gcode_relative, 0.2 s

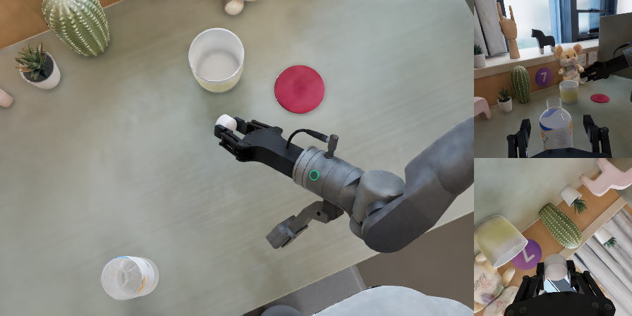R 364 -32 166, 75 48 -46, -14 79 60, 30. L 169 226 213, 85 -52 6, -52 -85 0, 72. Camera 173 40 1038, 16 -7 -98, -40 -92 0

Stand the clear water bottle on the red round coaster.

T1 G91 G1 X0.1 Y0.5 Z4.9 A0.8 B-2.9 C1.8 S0.0
T2 G91 G1 X-1.2 Y-0.2 Z-16.9 A1.4 B2.3 C0.0 S72.4
